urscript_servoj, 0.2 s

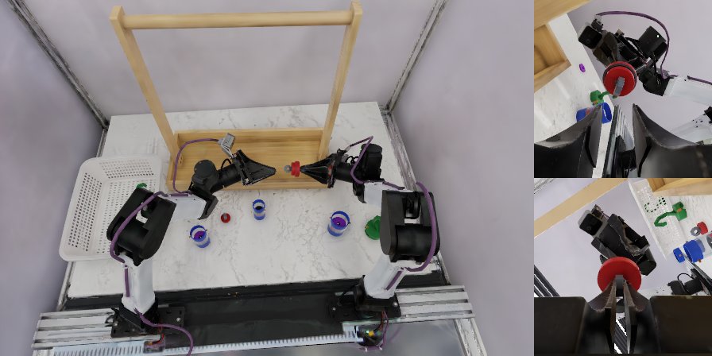R joints -7 102 48 26 -68 91, 375 -172 175, 42 89 -15, -48 8 -87, 7. L joints -30 119 59 66 38 -71, 374 -62 182, 37 -92 8, -37 -7 93, 30. Camera -105 -36 965, 50 -2 -87, -6 -100 -1
servoj([-0.1188, 1.7841, 0.8386, 0.4531, -1.1922, 1.5936]) # right
rq_move(234) # right
servoj([-0.5299, 2.0747, 1.0239, 1.1507, 0.6625, -1.2427]) # left
rq_move(167) # left

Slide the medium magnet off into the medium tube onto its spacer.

servoj([-0.1175, 1.7835, 0.8377, 0.4548, -1.1948, 1.5908]) # right
rq_move(255) # right
servoj([-0.5256, 2.0762, 1.0337, 1.1497, 0.6574, -1.2613]) # left
